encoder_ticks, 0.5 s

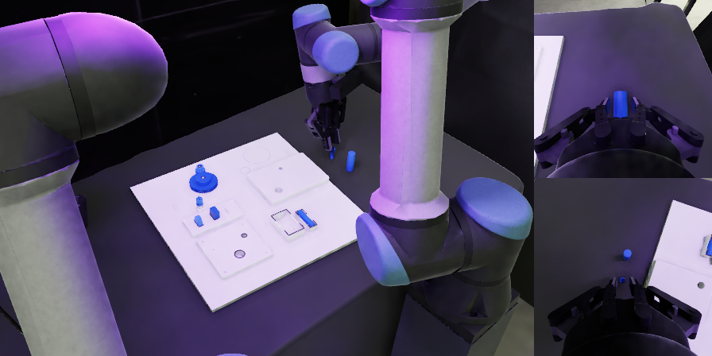R joints -204 -74 119 -123 -99 144, 444 -348 54, -25 -6 -97, -21 98 0, 25. L joints -192 -61 98 -98 -92 176, 507 270 57, -47 7 -88, 13 99 0, 43. Camera -272 427 835, 59 -48 -65, -63 -77 0
-277,1207,3400,645,924,3688,25,-137,1351,3159,933,1003,4049,43

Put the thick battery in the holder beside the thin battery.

-277,1207,3400,645,924,3688,25,-139,1369,3171,908,1004,4052,43
